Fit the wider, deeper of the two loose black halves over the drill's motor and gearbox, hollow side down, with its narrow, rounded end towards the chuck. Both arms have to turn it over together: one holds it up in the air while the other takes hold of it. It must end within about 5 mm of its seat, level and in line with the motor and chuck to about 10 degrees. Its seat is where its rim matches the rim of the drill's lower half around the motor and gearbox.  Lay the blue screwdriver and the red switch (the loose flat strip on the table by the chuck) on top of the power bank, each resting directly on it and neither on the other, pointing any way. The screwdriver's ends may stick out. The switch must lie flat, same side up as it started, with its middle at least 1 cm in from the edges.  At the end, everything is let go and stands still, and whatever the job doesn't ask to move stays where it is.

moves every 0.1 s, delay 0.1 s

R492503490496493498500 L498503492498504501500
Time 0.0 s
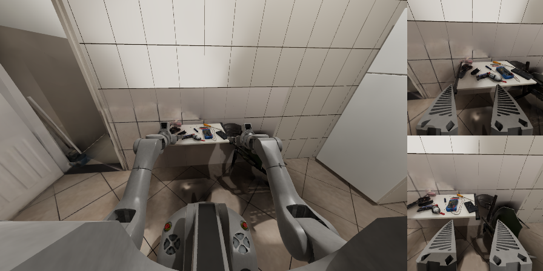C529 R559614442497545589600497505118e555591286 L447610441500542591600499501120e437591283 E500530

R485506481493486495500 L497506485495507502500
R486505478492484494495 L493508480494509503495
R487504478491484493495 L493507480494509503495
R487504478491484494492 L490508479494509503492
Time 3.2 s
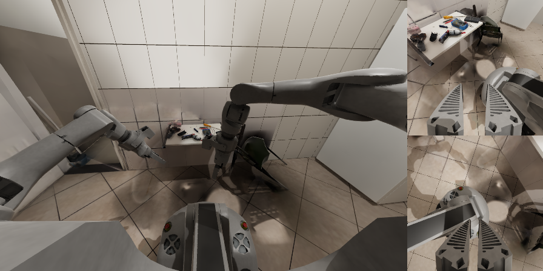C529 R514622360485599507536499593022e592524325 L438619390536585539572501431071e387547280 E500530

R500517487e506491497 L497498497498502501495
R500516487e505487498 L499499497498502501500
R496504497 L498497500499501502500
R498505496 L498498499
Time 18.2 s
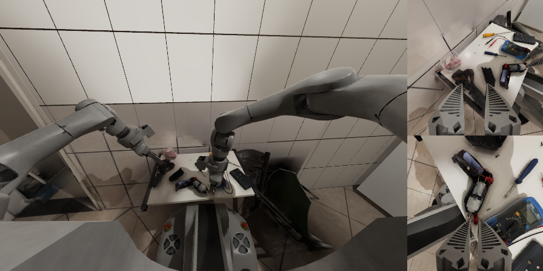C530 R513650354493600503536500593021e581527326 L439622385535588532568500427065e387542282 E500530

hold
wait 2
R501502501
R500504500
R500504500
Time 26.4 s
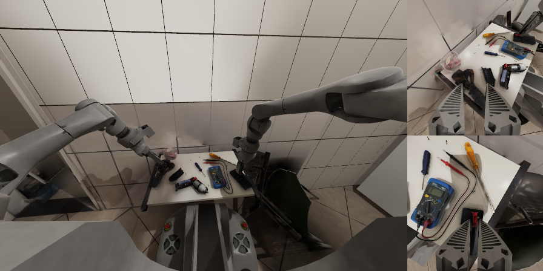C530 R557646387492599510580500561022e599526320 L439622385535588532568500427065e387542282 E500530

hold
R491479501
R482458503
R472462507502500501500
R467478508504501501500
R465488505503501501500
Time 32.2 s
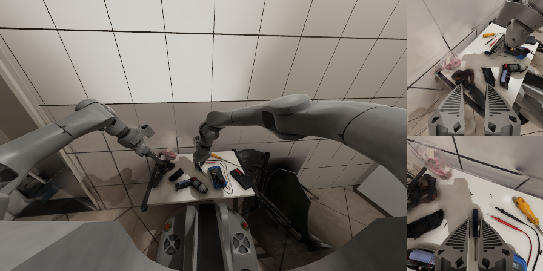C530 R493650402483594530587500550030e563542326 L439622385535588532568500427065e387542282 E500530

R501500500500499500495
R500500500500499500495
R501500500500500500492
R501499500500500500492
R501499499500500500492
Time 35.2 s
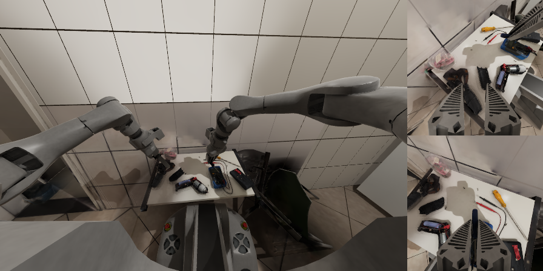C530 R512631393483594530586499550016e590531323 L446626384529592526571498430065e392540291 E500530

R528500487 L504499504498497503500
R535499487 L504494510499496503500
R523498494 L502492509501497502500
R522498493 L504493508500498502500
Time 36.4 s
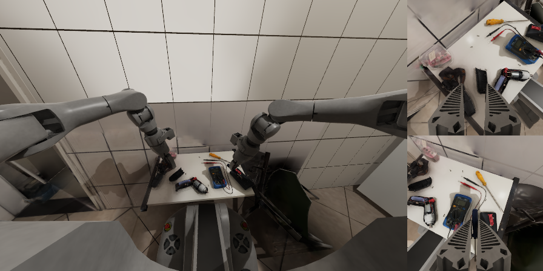C530 R543631379483594530586499550016e617532305 L454629385517597518578498437065e402521307 E500530

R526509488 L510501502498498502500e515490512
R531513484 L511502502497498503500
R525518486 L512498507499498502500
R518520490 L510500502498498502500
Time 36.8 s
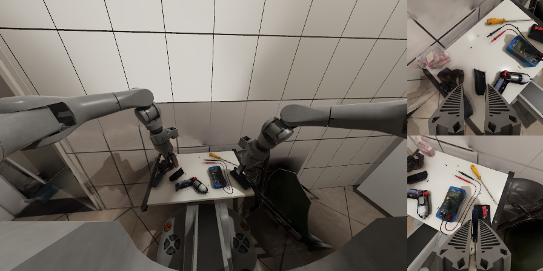C530 R553635375483594531586499551016e623534297 L457630386513598516580499440065e408518312 E500530

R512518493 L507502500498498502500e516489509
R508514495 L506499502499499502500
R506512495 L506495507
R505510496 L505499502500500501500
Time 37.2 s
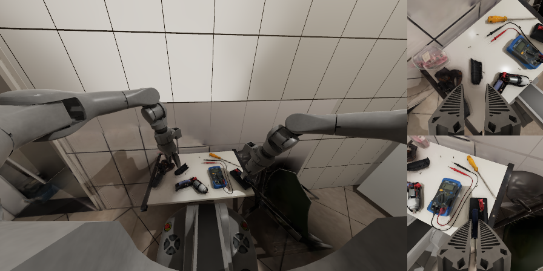C530 R559641372483594530586499550016e625536293 L460631386510599514581499442065e413515315 E500530

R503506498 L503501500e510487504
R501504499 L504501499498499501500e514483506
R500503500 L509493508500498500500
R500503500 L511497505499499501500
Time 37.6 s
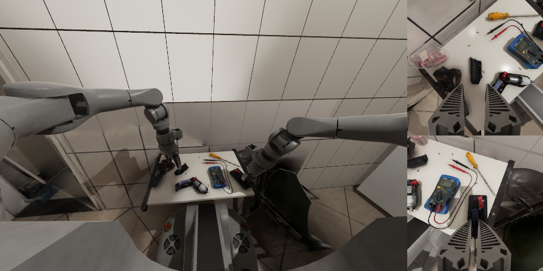C530 R560643372483594530586499550016e626537292 L461632385509599511582500443065e417512317 E500530

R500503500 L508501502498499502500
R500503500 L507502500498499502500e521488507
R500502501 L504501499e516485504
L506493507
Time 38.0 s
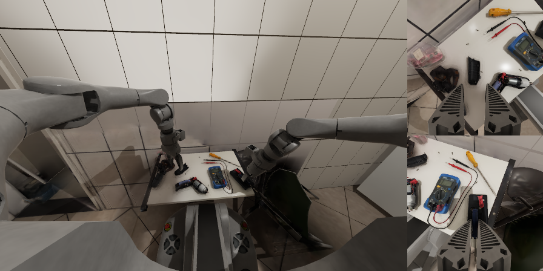C530 R560644371483594530586499550016e626537292 L462634385506600508583500444065e423510320 E500530

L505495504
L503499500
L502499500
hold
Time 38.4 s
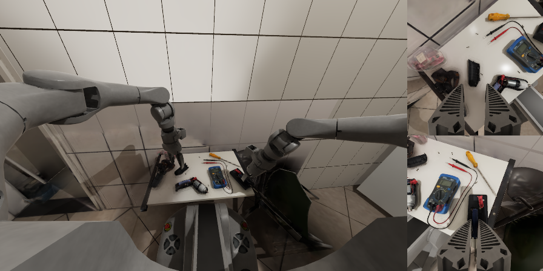C530 R560644371483594530586499550016e626537292 L464632386506599509583500444065e425507320 E500530

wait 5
Le508488500
Le517476500
L504493506e523470499
L503494506e527471499
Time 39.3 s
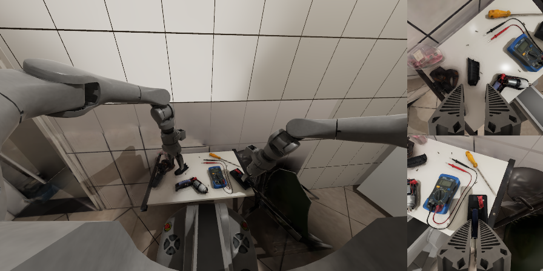C530 R560645372483594530586499550016e626537292 L463634385505600508583500444065e429503321 E500530

L507491507e531470498
L509488510503500498500e530473497
L505488510503499498500
L497494506
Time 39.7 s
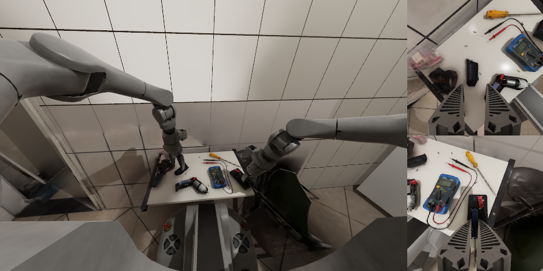C530 R560645372483594530586499550016e626537292 L465633385506599509582500443065e437496321 E500530

L494499502
L497499501
L495500500
L494501499
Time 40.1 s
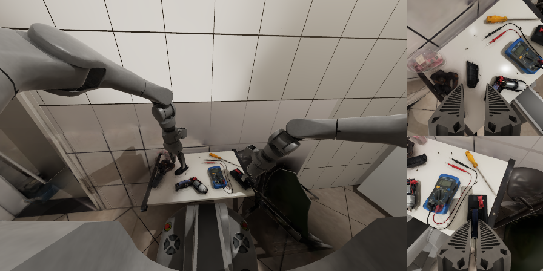C530 R560645372483594530586499550016e626537292 L465632386507599510583500444065e439494320 E500530

L496501499
L497501499
hold
hold
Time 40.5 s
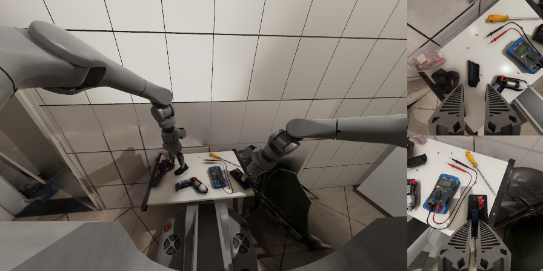C530 R560645372483594530586499550016e626537292 L464632386506599510583500444065e439493320 E500530

R500500500500500500520
R500500500500500500520
R500500499500500500513
hold
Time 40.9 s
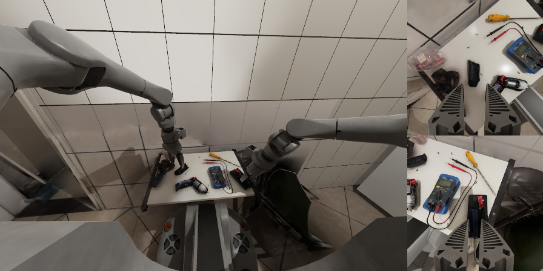C530 R560645372483594530586499550033e626537292 L464632386506599510583500444065e439493320 E500530

hold
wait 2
R500491500 L507506513505501497500
R499482500 L514512525510501493500
R500481501 L509512522508500494500
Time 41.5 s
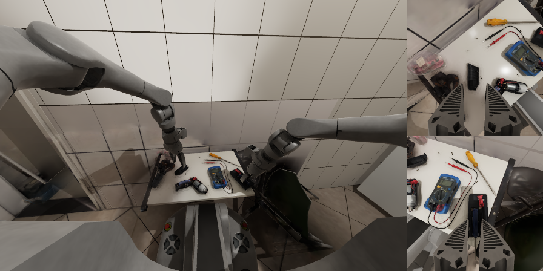C530 R560643371483594530587500550034e626537292 L467633390510598514583500444065e438494320 E500530

R500479503 L506518517505500496500
R500476502 L507525517505500497500
R500480502 L505522511504500498500
R501482502 L502521507
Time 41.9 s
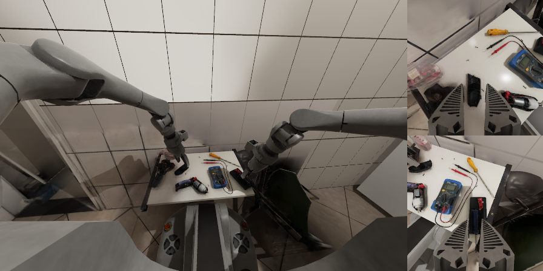C530 R560636371483594530587500550034e626534292 L471640397516596522582499443065e436500322 E500530

R500482501 L500520507
R500482502 L501520505
R500485502 L502516504
R500486502 L501510502
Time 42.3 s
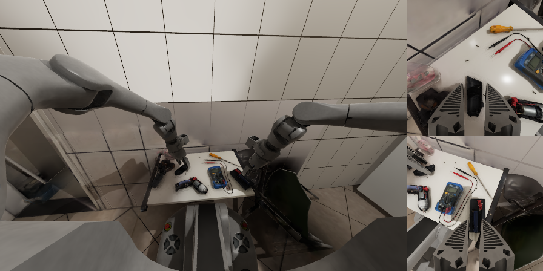C530 R560631371483594530587500550034e627532292 L471647399516596523583500444065e438505323 E500530

R500487501 L499505502
R500488501 L498502502
R500489501 L499502502
R500490501 L499502502
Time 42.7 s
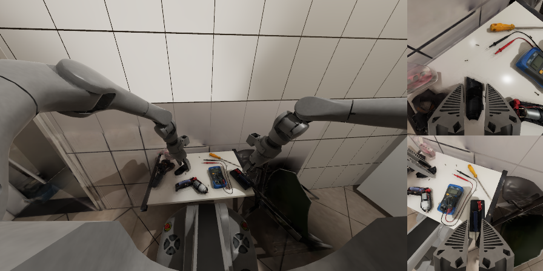C530 R560627371483594530587500550034e627531292 L472649399517596523583499444065e439507324 E500530

R499490501 L499502502
R499490501 L499502502
R500492501 L499501501
R500495501 L498501501
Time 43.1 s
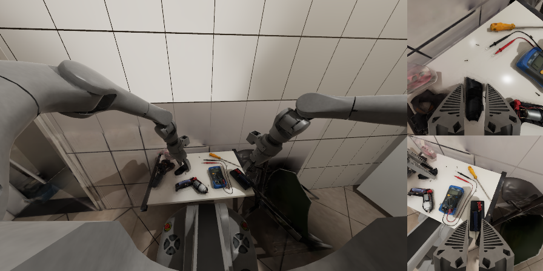C530 R560625371483594530587500550034e627530292 L472650399516596523583500444065e439508324 E500530

R499496501 L498501502
R499497501 L498501501
R500497501
R500498500
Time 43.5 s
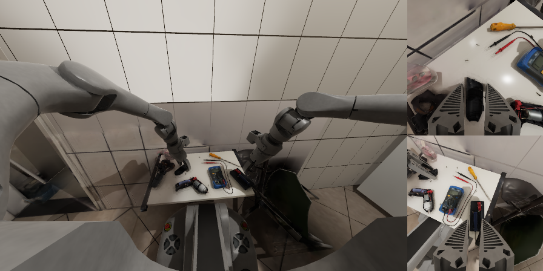C530 R560624371483594530587500550034e627530292 L472650400516596523582500443065e439508324 E500530

hold
hold
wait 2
L500500500500500500495
L500500500500500500495
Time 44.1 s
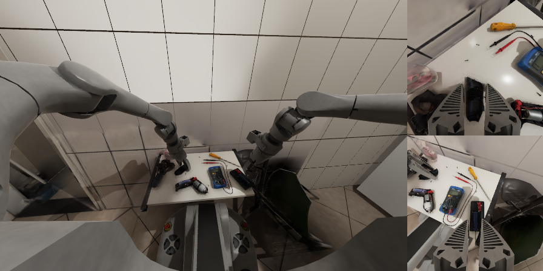C530 R560624371483594530586499550034e627530292 L472650400516596523582500443064e439508324 E500530

L500500500500500500492
L500499501500500500492
L500499501500500500492
L500500500500500500492
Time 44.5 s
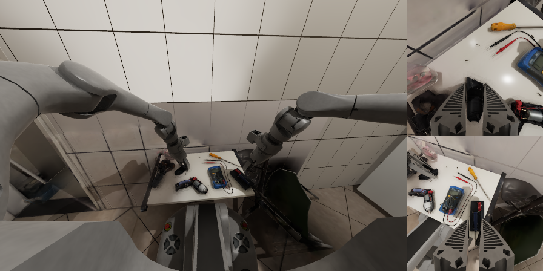C530 R560624371483594530587499550034e627530292 L471650400516596524583500444051e439508324 E500530

L501500499500500500492
L501500499500500500492
L501500499500500500495
L500500499500500500495
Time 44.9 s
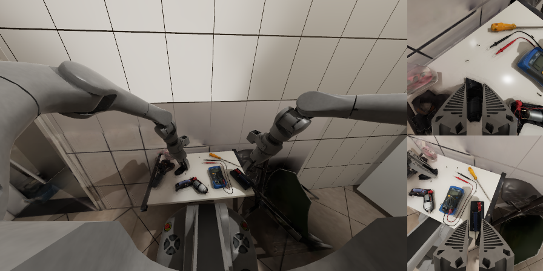C530 R560624371483594530587499550034e627530292 L472650400516596524583500443046e439507324 E500530

L499483498500500500506
L498466496
L496455499
L496453499
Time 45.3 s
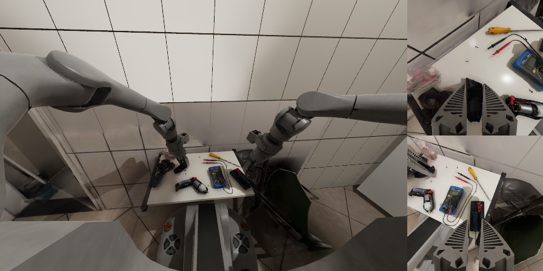C530 R560624371483594530587499550034e627530292 L472642398516596523582500443046e437503323 E500530

L497470500
L498488501
L499498500
hold
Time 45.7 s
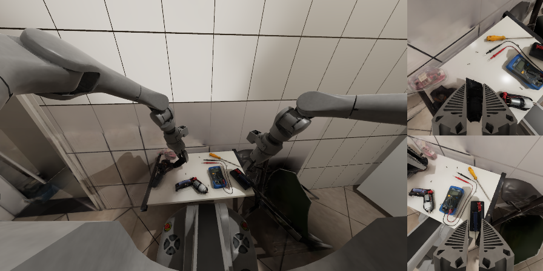C530 R560624371483594530587499550034e627530292 L471633398516596524582500443046e434496320 E500530

hold
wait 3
R493496498497501507500 L505495495497497493500
R485493495494503514500 L510490489495494486500
R487492496493505516507 L511487488495493482500
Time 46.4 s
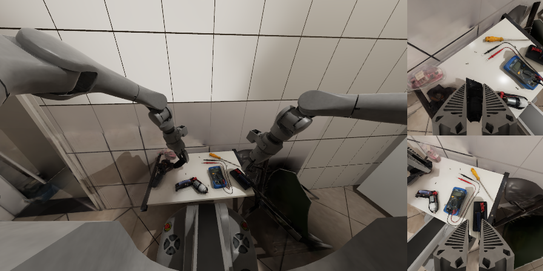C530 R557622370476593527586507550034e627530291 L472632397522595522584493446046e432496319 E500530

R487494495492505517507 L513487488495493482500
R486494494492505517508 L513487489494492482500
R487495494492504516506 L513487489494493482500
R486494494492504516506 L511489489495493482500
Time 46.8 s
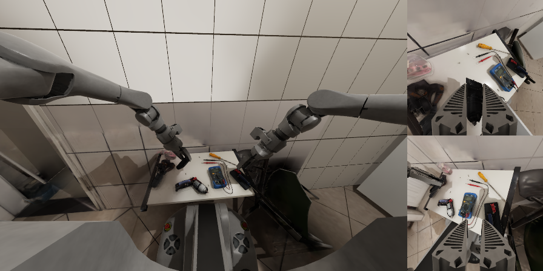C530 R550618368455587519584534542042e629531288 L478626391543589517584468456046e421497316 E500530

R488495495492505516505 L512488489495492482500
R487495494492505516506 L512489487494492482500
R486495494492504516505 L512489487494493482500
R485494495492504517507 L512489487495493482500
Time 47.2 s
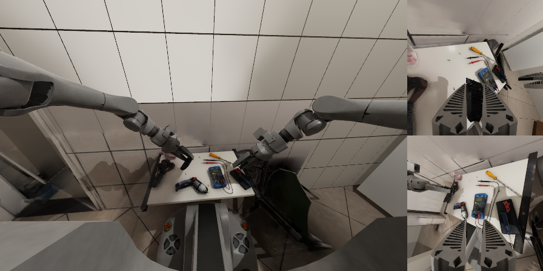C530 R543614365437576512575557533048e629533287 L482621387563576517577444468046e412501312 E500530

R485495496492505517505 L512489487495493482500
R485495496492505516506 L512489487494493482500
R485496494492504516505 L512489488494492483500
R485496494492504516507 L512489487494492483500
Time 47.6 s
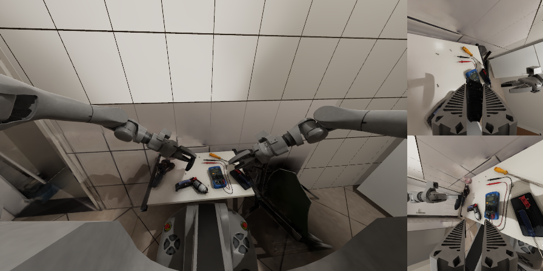C530 R536610363421560509560577521054e629537287 L488616382578560519562424480046e405507308 E500530

R485497494491504516505 L512489487495493482500
R484497494491504517506 L511489487495493482500
R484497494492504517505 L511490486494493482500
R485498494492504516507 L511490486494493482500
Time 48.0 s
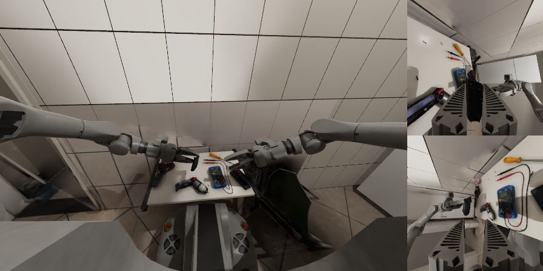C530 R529606361409540507540591509060e627541287 L493610377589540523543410492046e399514304 E500530

R485497494491504516505 L511490487494493483500
R486498494492504514506 L510491488494493484500
R488500494494503512505 L509492489496494486500
R491501495495503510500 L507495490497495489500
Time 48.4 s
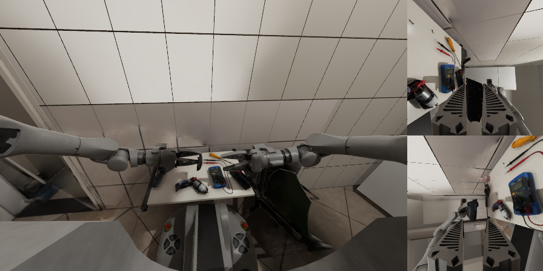C530 R523602359402520509519598497066e626546288 L497605372593520530520402502046e396520301 E500530

R495503497496502505500 L504498495498497494500
R496503498497501504505 L503498496498498495500
R496501498497501505505 L504495496498498494500
R495502497497502506500 L504496495498498494500
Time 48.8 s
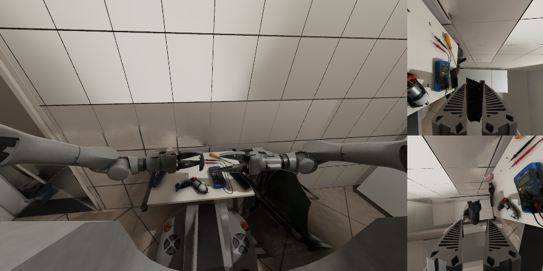C530 R521601358401511510510599492070e625549288 L499604370594512533510401506046e395524300 E500530

R495501497497502505500 L504496496499497494500
R495502497497501505500 L504496496499497494500
R495500497497501506500 L504496495498498494500
R497503497498501503500 L502498497499499496500
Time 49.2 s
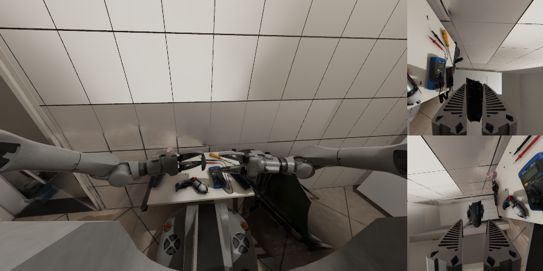C530 R519599358401503512502599488071e624552288 L501602368593505536502400509046e395527300 E500530

R499505498
R500504499
R501504499
R501504499
R500504499
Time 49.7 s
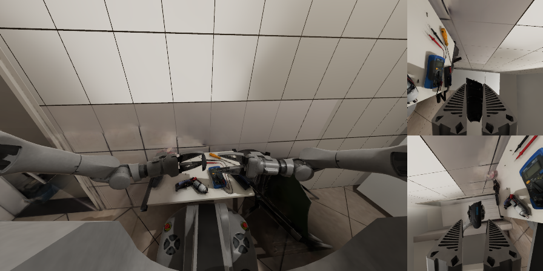C530 R518600357401502512500599487071e624553288 L501601368593503537499400510046e395528300 E500530

R500503500
hold
hold
hold
